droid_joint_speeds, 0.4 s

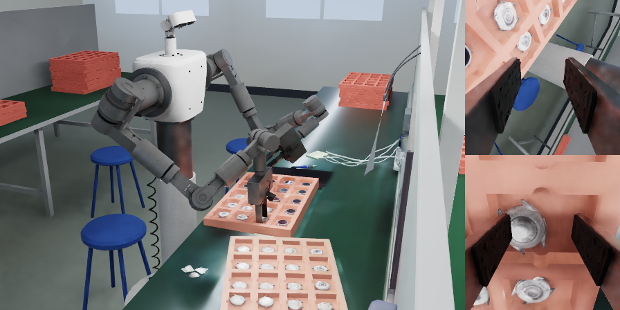R joints 143 -94 -130 -82 33 121 50, 398 -99 42, 6 1 -100, -1 -100 -1, 51. L joints -119 -92 110 -94 -76 127 -28, 337 167 152, -61 -54 -58, -29 -53 80, 34. Camera 851 -1681 888, -32 88 -34, 94 34 0

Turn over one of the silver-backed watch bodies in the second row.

[-0.01, 0.01, 0.00, -0.02, 0.00, -0.01, 0.01, 0.52, 0.00, 0.00, 0.00, 0.00, 0.00, 0.00, 0.00, 0.64]
